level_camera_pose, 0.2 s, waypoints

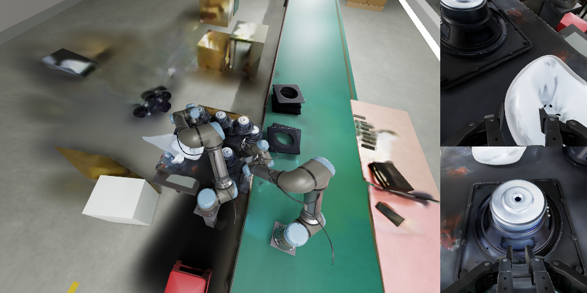R 146 1217 695, -52 83 20, 39 3 92, 23. L -167 1221 855, 21 81 -55, -82 -16 -55, 52. Camera 1304, 1 84 55, 100 -1 0
R536804424448583520539503592023 L458805464521581445418484445052

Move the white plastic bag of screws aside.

R536804424448583520539503592024 L458806463521581445418484445052
